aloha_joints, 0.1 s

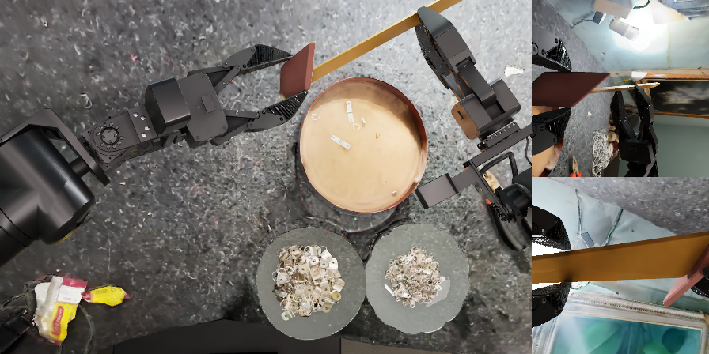R joints -50 -77 87 -113 34 16 -21, 533 -246 237, 86 49 -15, 1 28 96, 42. L joints -32 39 -59 -100 39 5 -17, 467 -83 202, 38 -91 -20, -93 -38 -3, 46. Camera 306 6 873, 4 -8 -100, -1 -100 8
[-0.566, 0.675, -1.024, -1.740, 0.680, 0.085, -0.290, 0.50, -0.866, -1.352, 1.514, -1.964, 0.586, 0.285, -0.371, 0.46]

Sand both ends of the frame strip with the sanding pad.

[-0.540, 0.669, -1.036, -1.695, 0.661, 0.040, -0.308, 0.00, -0.866, -1.352, 1.514, -1.964, 0.586, 0.286, -0.371, 0.00]
